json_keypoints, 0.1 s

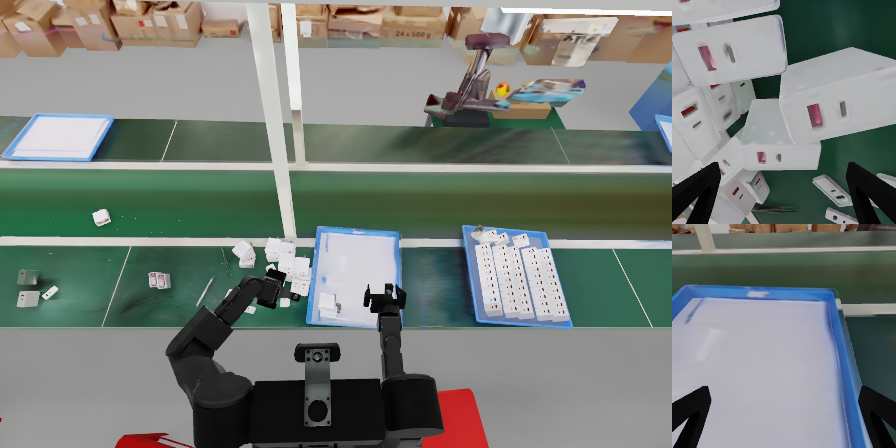R 447 -223 116, 94 0 -33, 0 -100 -2, 99. L 467 174 81, 46 2 -89, -85 32 -43, 85. Camera -116 -16 1338, 57 -3 -82, -2 -100 2
{"right": {"points": [333.9, -223.3, 155.2, 447.4, -163.4, 117.1, 447.1, -282.3, 114.6]}, "left": {"points": [411.7, 172.1, 187.9, 422.1, 191.0, 58.7, 511.1, 157.7, 103.7]}}

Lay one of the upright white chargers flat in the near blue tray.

{"right": {"points": [334.8, -221.4, 156.2, 448.4, -161.5, 118.1, 448.0, -280.3, 115.6]}, "left": {"points": [413.5, 171.1, 180.0, 423.0, 189.5, 50.3, 513.2, 156.0, 95.9]}}
